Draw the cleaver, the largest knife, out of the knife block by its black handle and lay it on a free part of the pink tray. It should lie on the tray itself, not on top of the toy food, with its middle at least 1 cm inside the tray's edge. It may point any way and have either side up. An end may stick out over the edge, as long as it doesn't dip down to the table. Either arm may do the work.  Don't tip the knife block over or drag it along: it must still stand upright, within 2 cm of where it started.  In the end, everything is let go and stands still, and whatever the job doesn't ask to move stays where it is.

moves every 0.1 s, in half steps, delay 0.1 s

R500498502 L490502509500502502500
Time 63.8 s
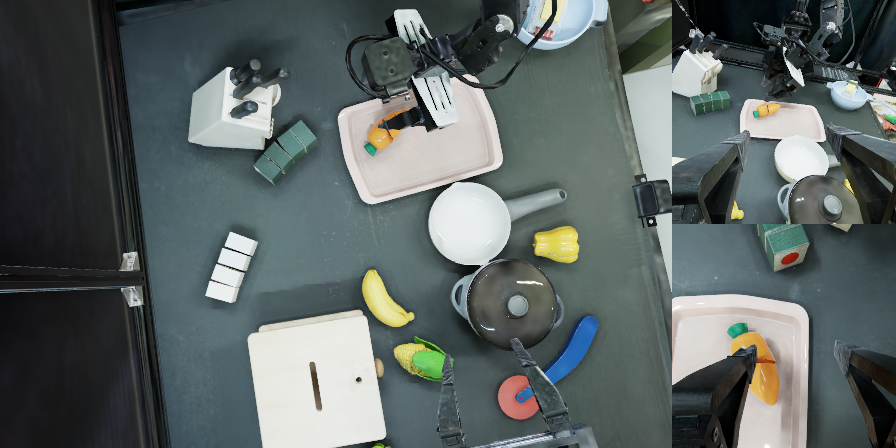C584 R514680311441579483466494594060 L538635235478514597594478525060

R501498506 L483504515499502504500
R501496506 L479500517499500506500
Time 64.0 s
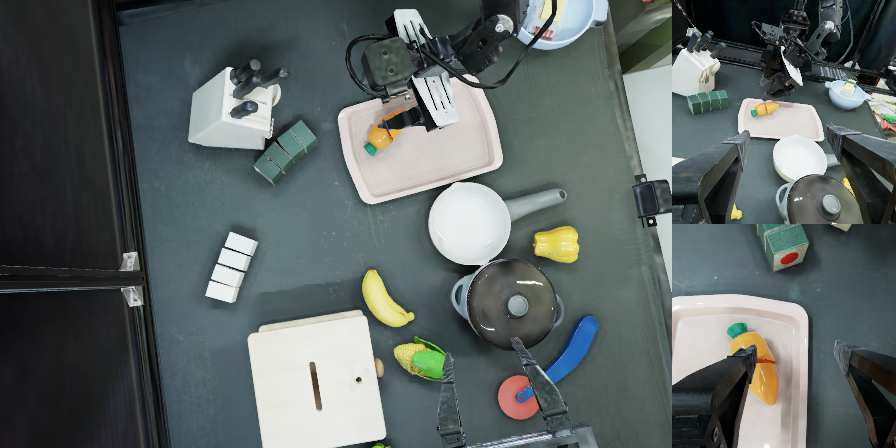C584 R514680311441579484466494594060 L537636235479515597594478524060

R503494507 L478492521500502510500
R505492507 L476490524500504510500
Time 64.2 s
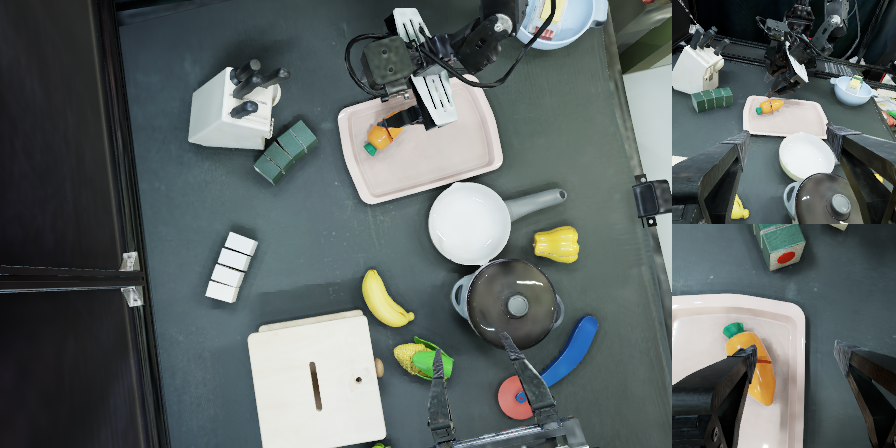C584 R514680312441579484466493594060 L536637236479516596595479524060

R505490509 L471490526502504511500
R505488509 L471490526502504512500
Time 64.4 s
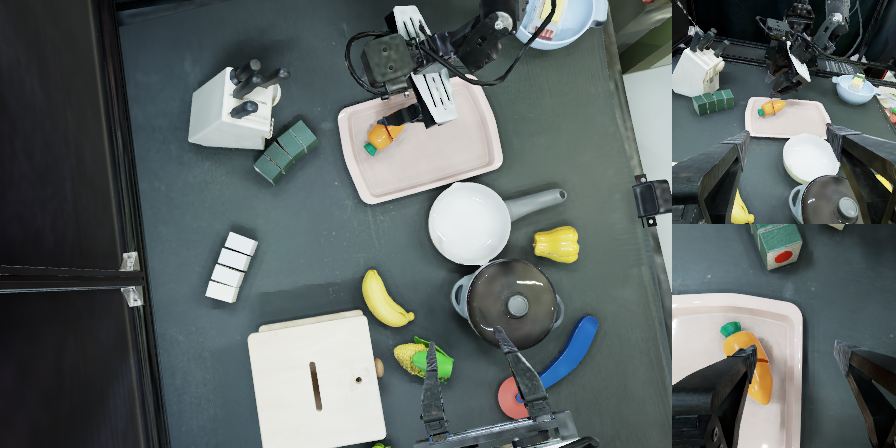C584 R514680313441579485466493594060 L534638238480517596596482523060

R505490509 L473490528502504512500
R505492505 L480488521503502509500
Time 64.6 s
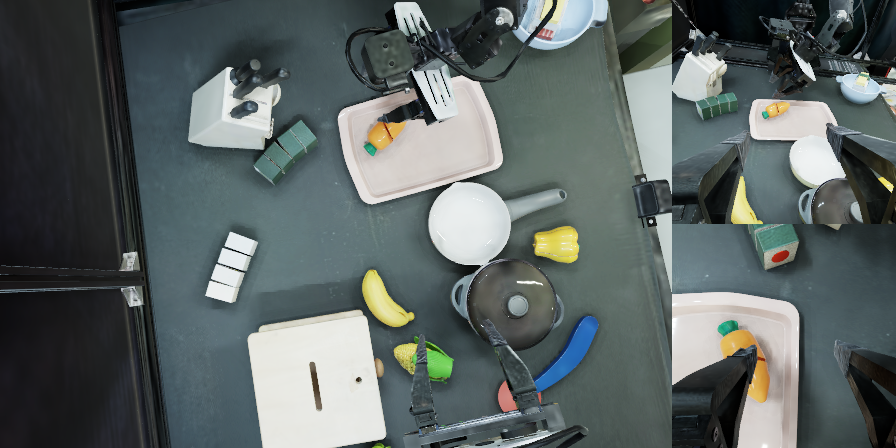C584 R514680314441579484466493594060 L531638240480517597596485522060

R505492505 L478488521501504508500
R505490507 L476488522501504508500
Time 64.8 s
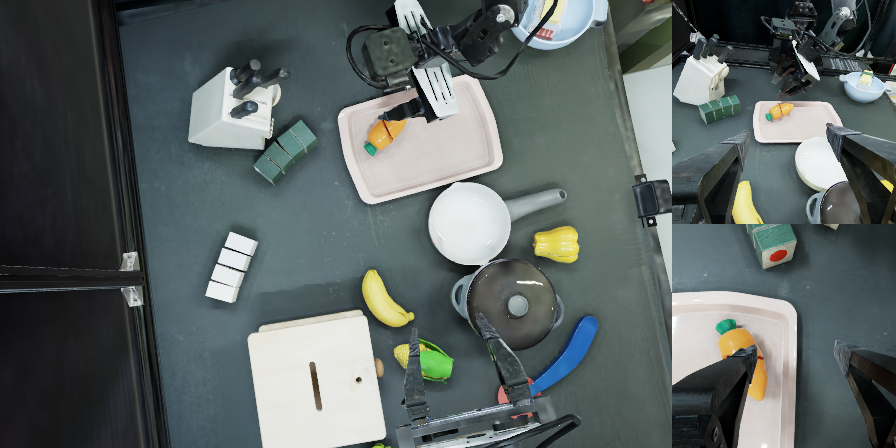C584 R514679314441579484466493594060 L530638241481517597597487521060

R505490507 L469490525500504510500
R505490509 L469488525502504511500
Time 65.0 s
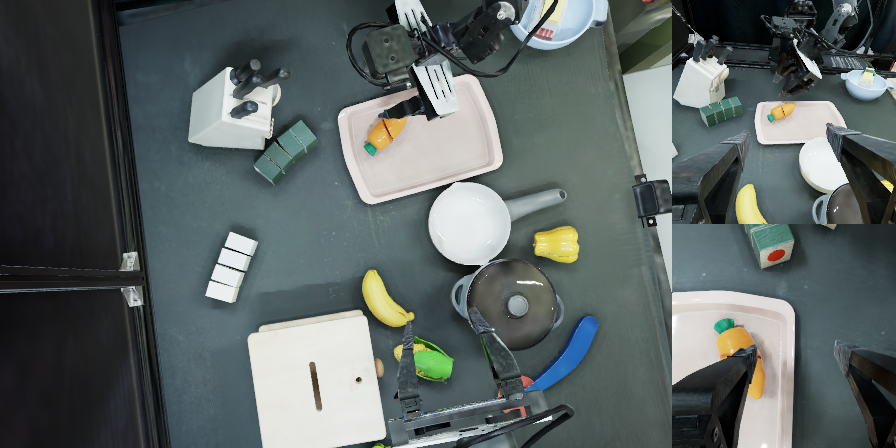C584 R514679315441579484466493594060 L528638243482518597597490520060

R505490509 L469488527502504511500
R505490509 L471490528502504511500
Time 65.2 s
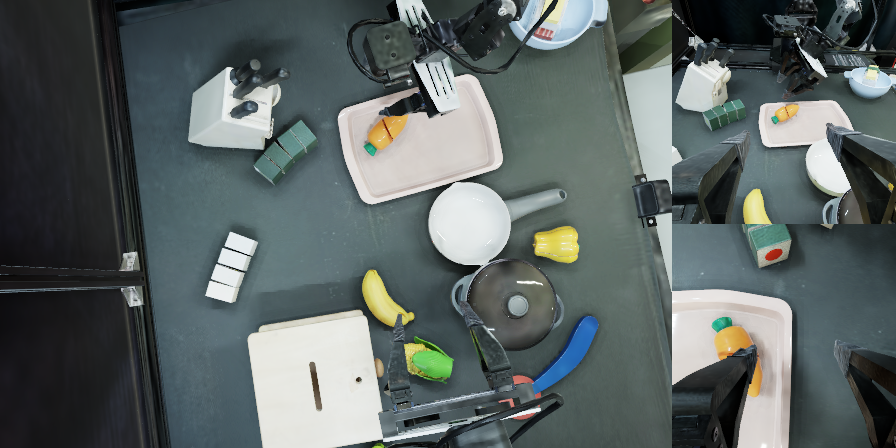C584 R515679316441579484466493594060 L526639245483518597598493519060

R505490507 L471488528502504511500
R505492507 L471486526503502509500
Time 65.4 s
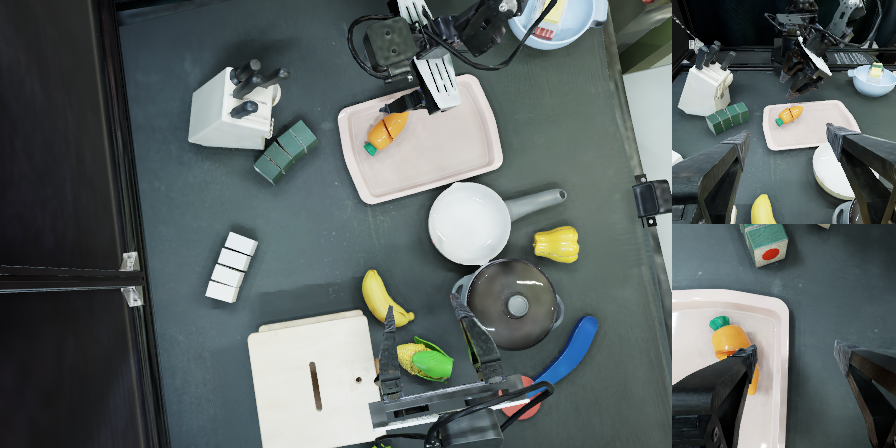C584 R515678317441579484466493594060 L524639247484518597598496517060

R505492509 L470488523503502509500
R505490509 L469488525503502509500
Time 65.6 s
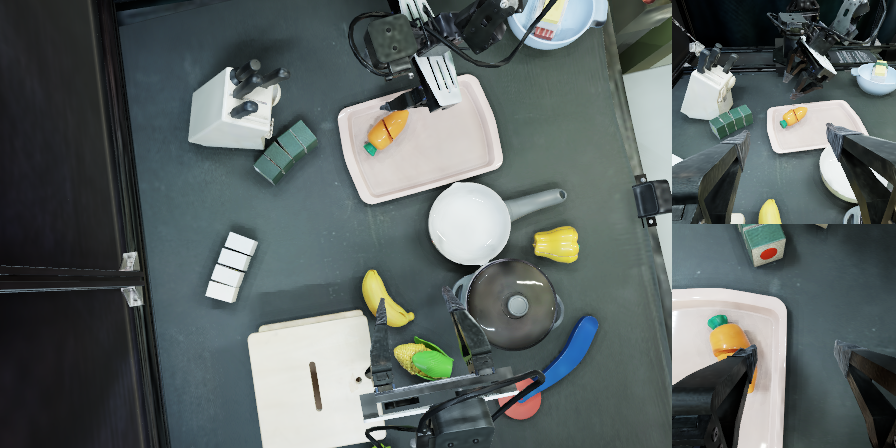C584 R515678317441579484466493594060 L522639249484518597599498516060

R505490509 L467488525502504511500
R505492509 L467486525502504511500
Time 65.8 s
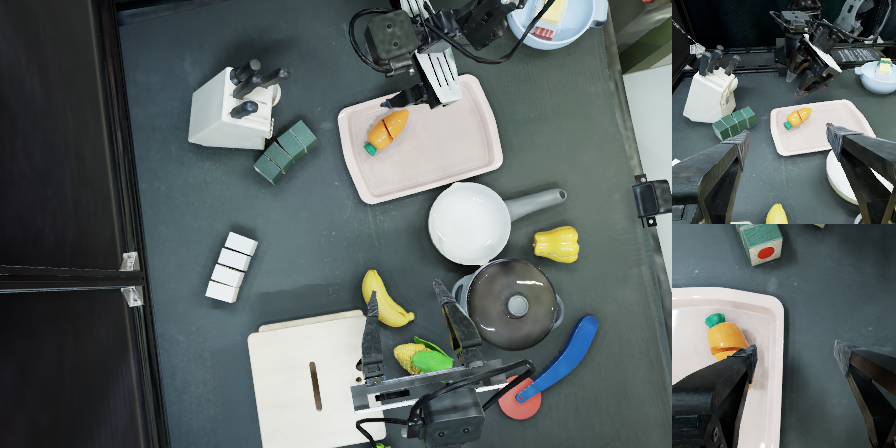C584 R515677318441579484466493594060 L520640251485518597599500515060

R504490511 L467486525502504511500
R504490511 L467486527502502511500
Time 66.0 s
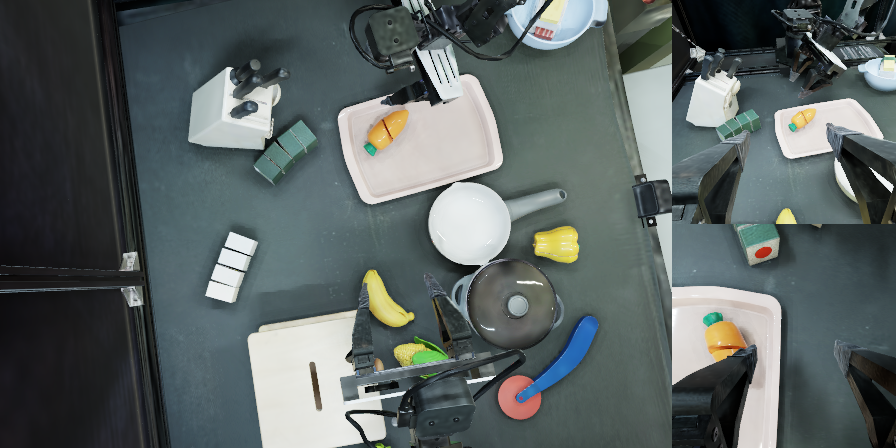C584 R515677319441579484466493594060 L517640252486519597599503514060

R505490509 L467488527500502510500
R505492509 L467486525502502511500
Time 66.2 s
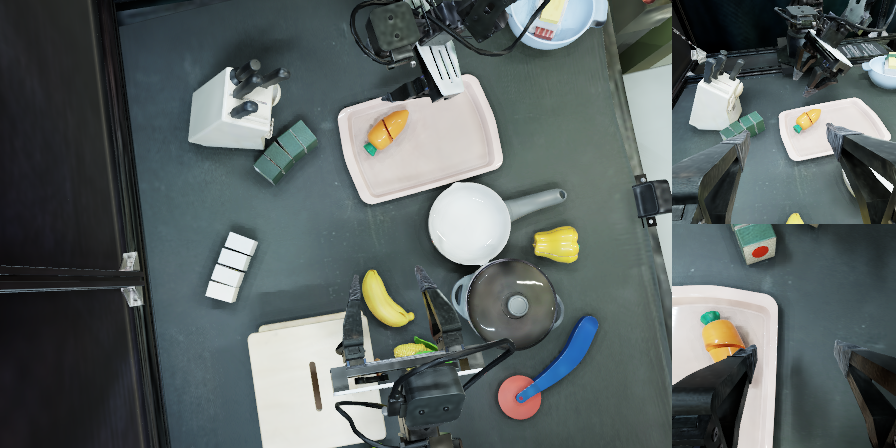C584 R515676320441579484466493594060 L515641255486519597599506513060

R505494507 L475484518503502509500
R505492507 L475484518503502509500
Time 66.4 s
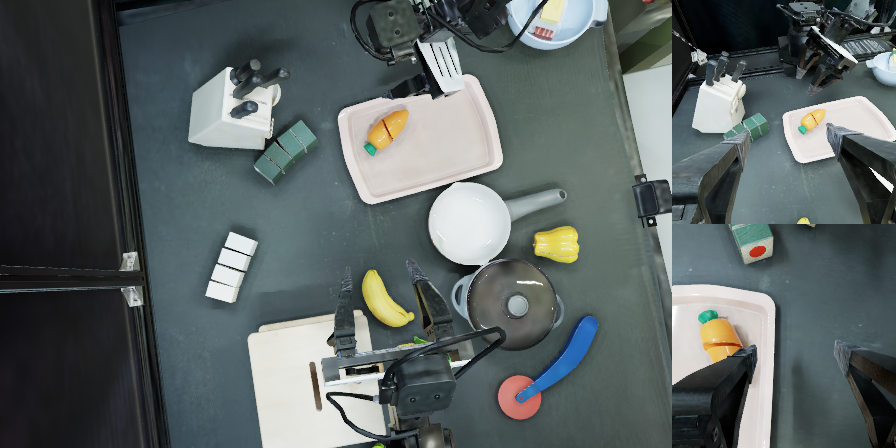C584 R515676321441579484466493594060 L513641256487520597599508512060

R503492509 L474484522503502509500
R504492511 L470484523502502511500
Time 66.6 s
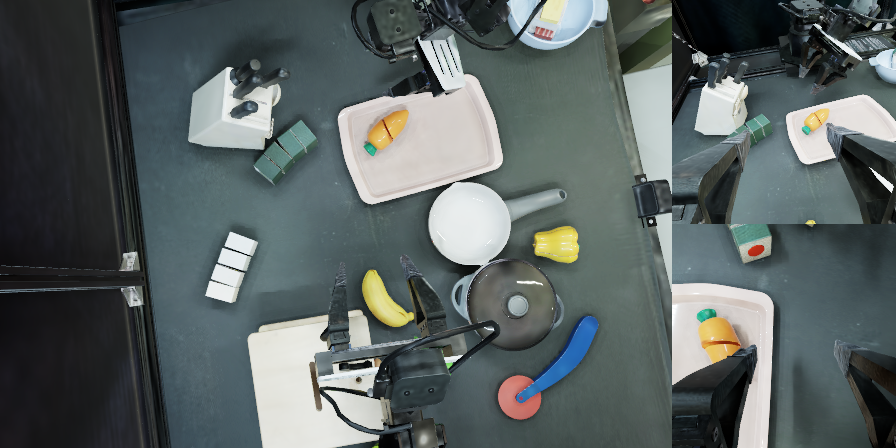C584 R516676321441579484466493594060 L511641258488520597599510511060

R504492511 L467484525502504511500
R504492511 L465484525502504511500
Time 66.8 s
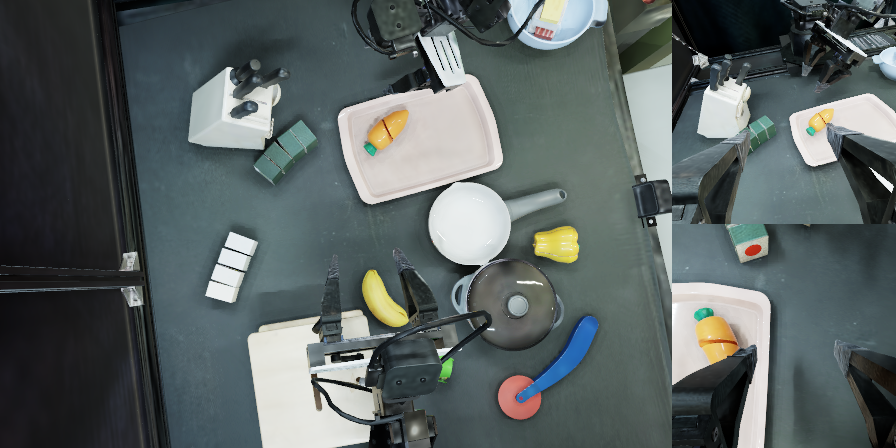C584 R516675322441579484465493594060 L509641260488520597599512509060

R504490511 L466484523502504512500
R504490511 L467482525502502511500
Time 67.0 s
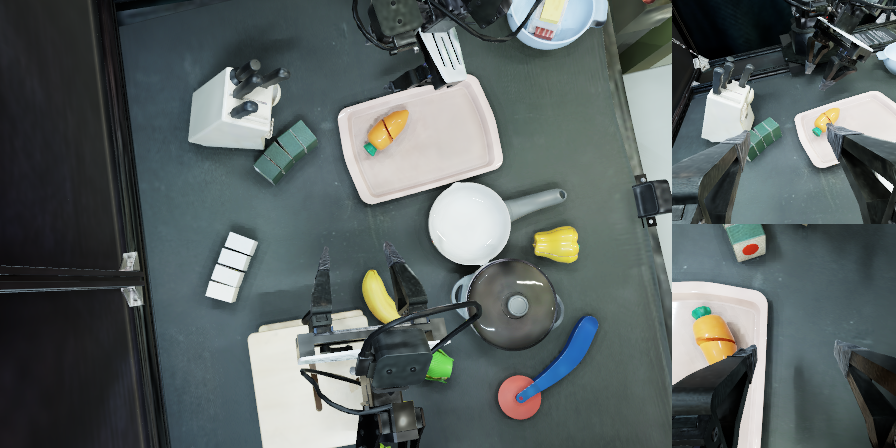C584 R516675323441579484465493594060 L507642261489521597599515507060

R504492511 L467482525502502511500
R505494507 L475482518503502509500
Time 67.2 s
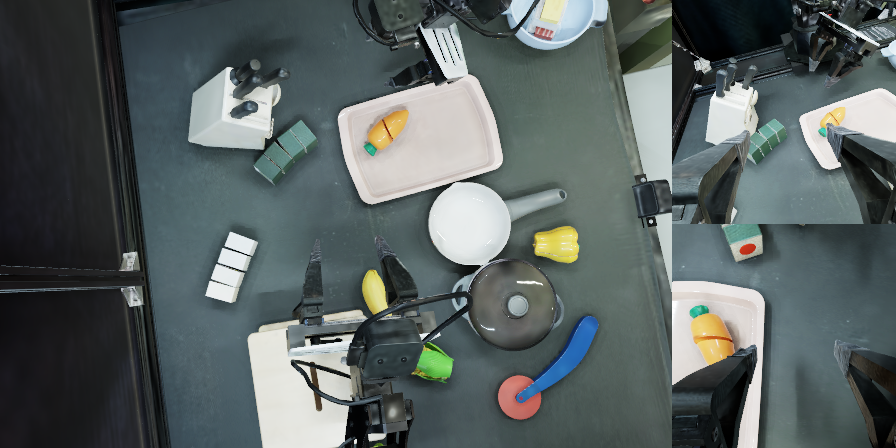C584 R516674324441579484465493594060 L505642263490521597598518506060

R503494507 L475484516503502509500
R503494509 L470484519503502509500
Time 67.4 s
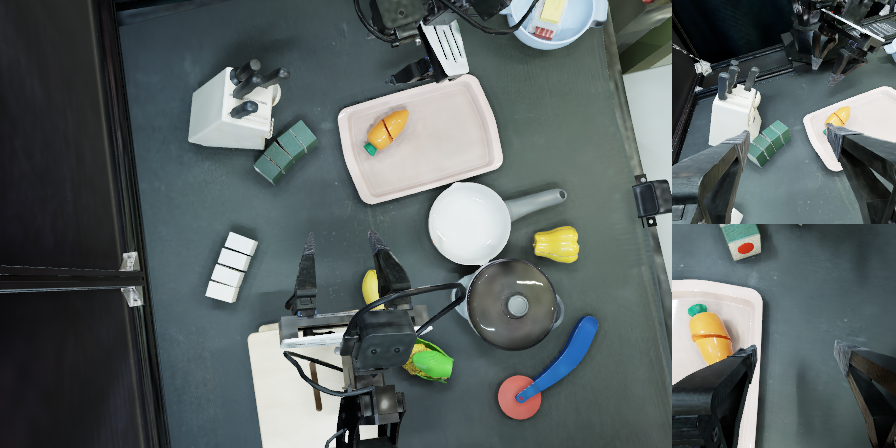C584 R516674325441579484465493594060 L503642265491522597598520505060

R505492509 L468480523502502511500
R505492509 L466478523504502511500
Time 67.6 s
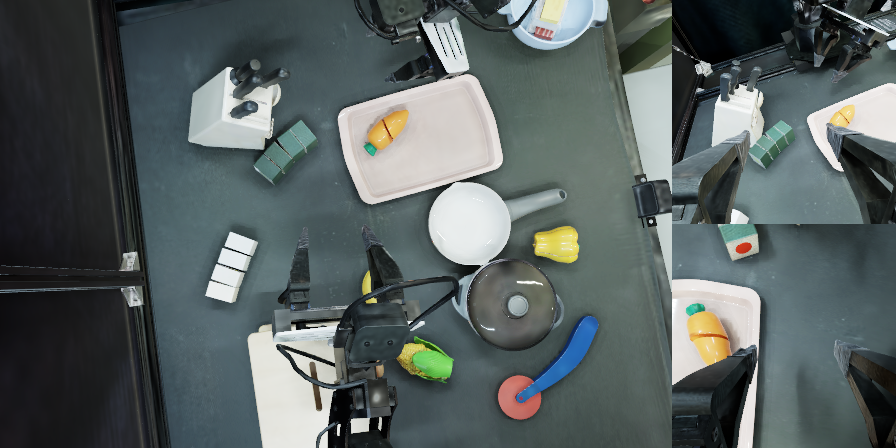C584 R516673326441579484465493594060 L501643267491522597597522504060

R504492511 L468482523502502511500
R502492511 L465480525502502511500
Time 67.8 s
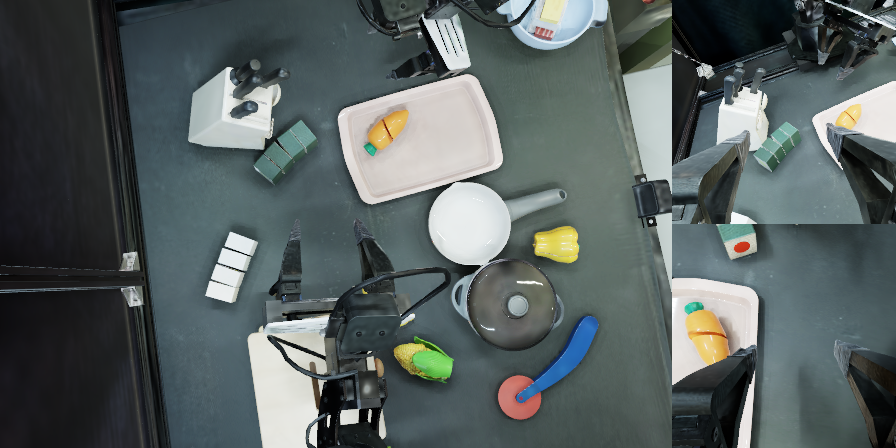C584 R516673326441579484465493594060 L499643268492523597597525502060

R504492511 L465482525502502511500
R504494511 L465478525504502511500
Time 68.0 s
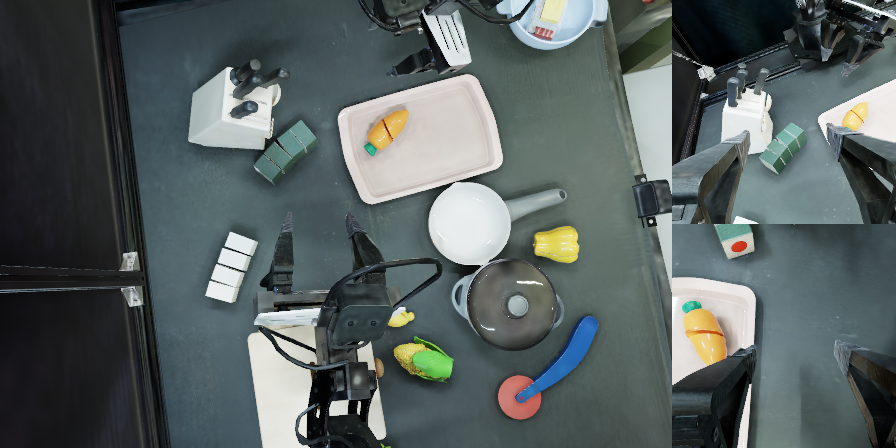C584 R517672327441579484465493594060 L497643270493523597596528501060

R505496507 L473478516505500509500
R503494507 L473476516503500509500
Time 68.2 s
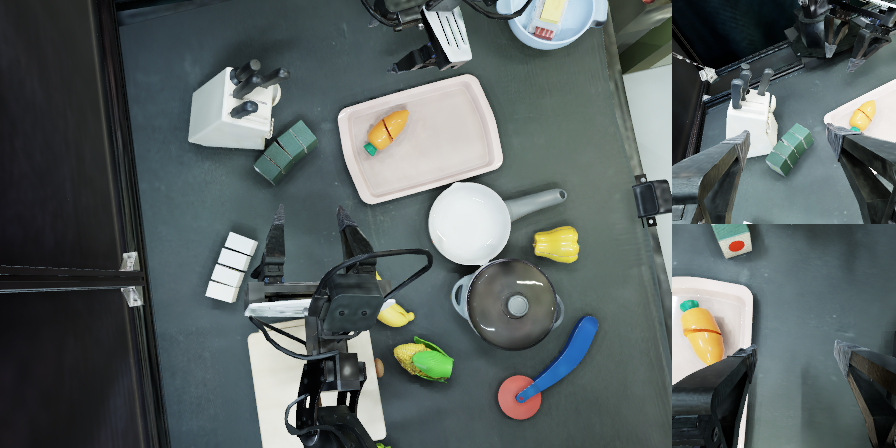C584 R517672328441579484465493594060 L495644272493523597596529500060

R503494509 L472478520503502509500
R503494509 L468476523502502511500
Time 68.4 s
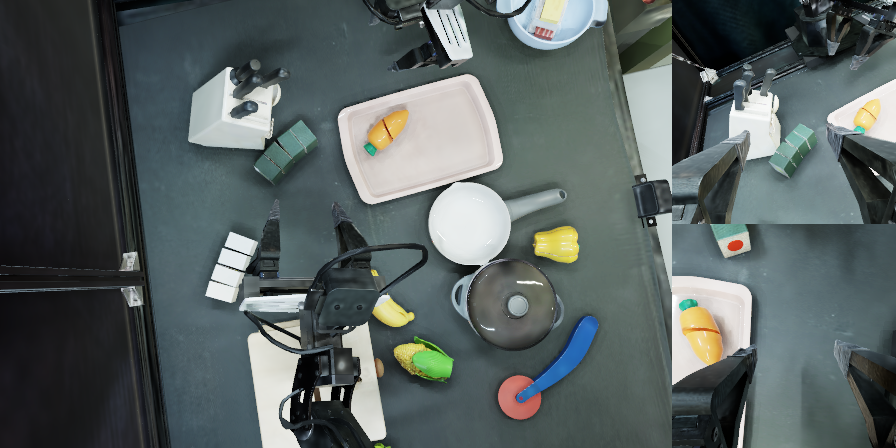C584 R517672329441579484465493594060 L494644274494524597595531499060

R505494509 L464478522502502511500
R503494509 L465476525504502511500
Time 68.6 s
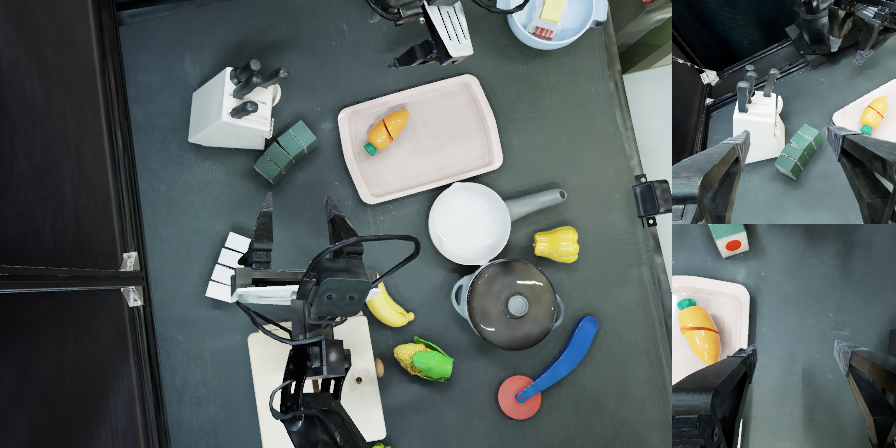C584 R517671329441579484465493594060 L491645276494525597594534497060

R505494509 L465478525502502511500
R503494509 L465476525504502511500
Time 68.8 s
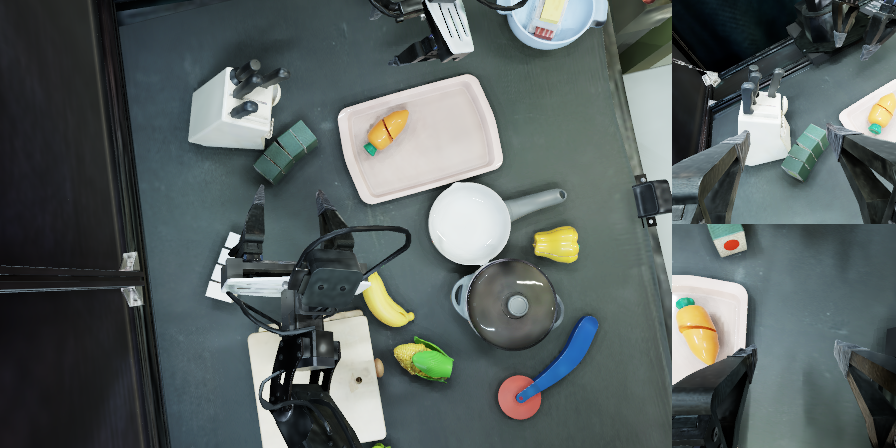C584 R517671330441579484465493594060 L489645277495525597593536495060

R503494509 L466474523502502512500
R503496507 L473472516505500509500
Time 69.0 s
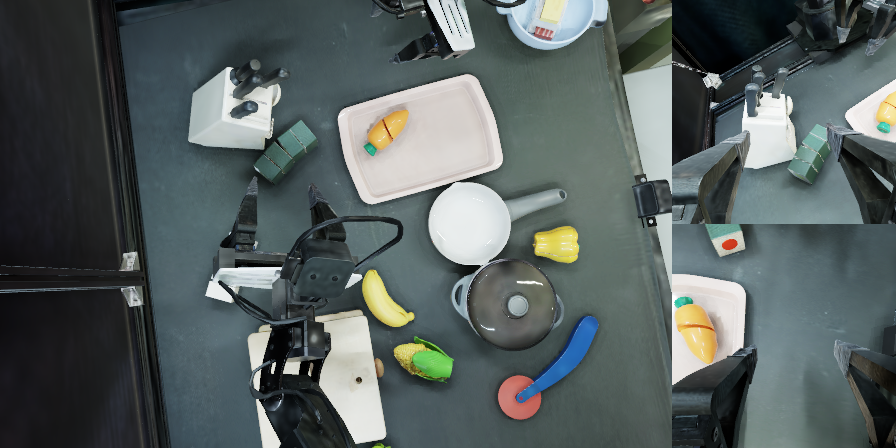C584 R517670331441579484465493594060 L487646280496526597592538494060

R503496507 L475472516505500509500
R503496507 L475474518505500509500
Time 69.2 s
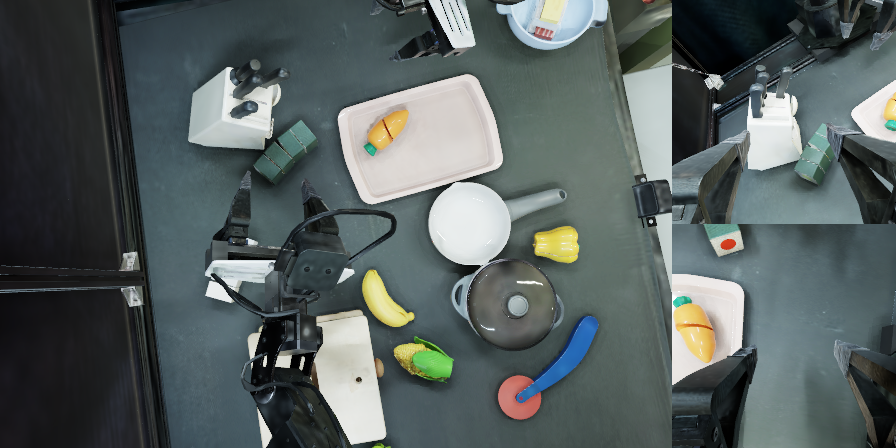C584 R517670331441579484465493594060 L485646281496526596591540493060

R503496507 L473474518505500509500
R503496505 L475472518503500509500
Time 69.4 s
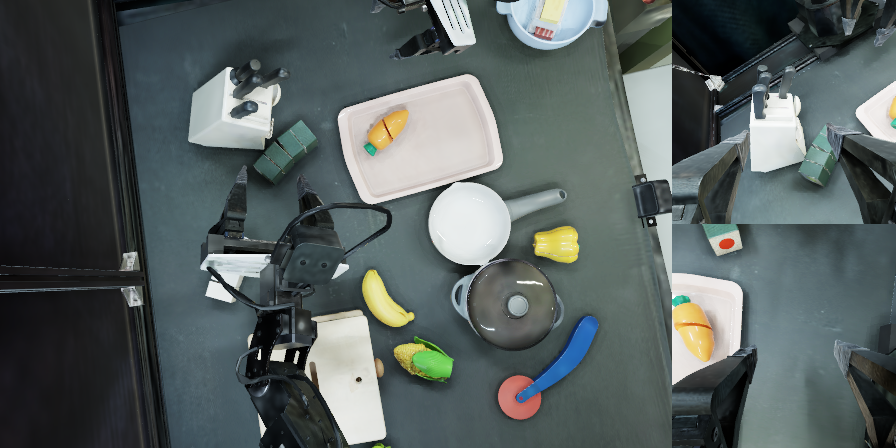C584 R517670332441579484465493594060 L484646282496526596590542492060

R503496505 L473472516503500509500
R503496505 L473470514505500509500
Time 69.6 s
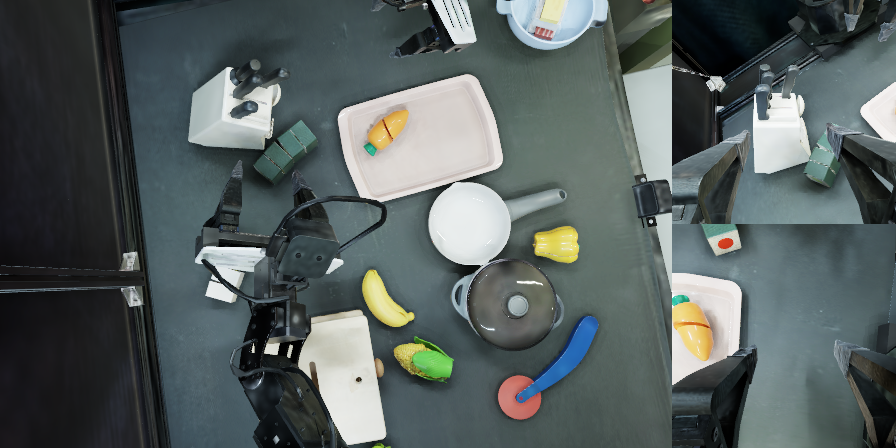C584 R518670332441579484465493594060 L483647284497527596590543491060

R501498504 L478470512505500507500
R501498504 L480468513505500505500
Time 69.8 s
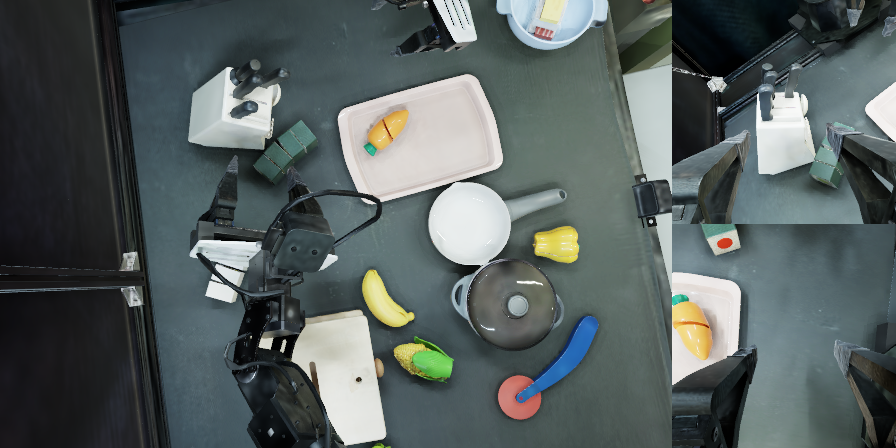C584 R518670333441579484465493594060 L481647285497528596589545490060

R502498502 L480468511505500505500
R504498503 L482468511505500507500
